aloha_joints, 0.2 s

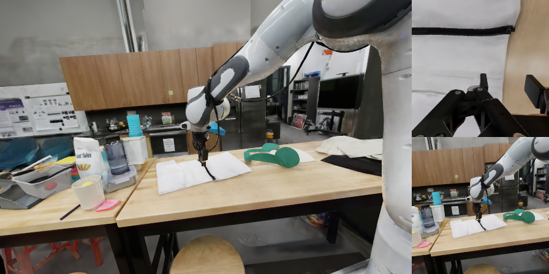R joints 19 9 9 -117 -8 134 -58, 544 280 120, 14 0 -99, -99 -2 -14, 50. Camera -107 413 411, 94 -24 -25, -27 -96 -9
[0.337, 0.161, 0.165, -2.045, -0.142, 2.332, -1.013, 0.56]

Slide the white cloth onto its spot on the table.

[0.353, 0.247, 0.159, -2.060, -0.174, 2.422, -0.937, 0.56]
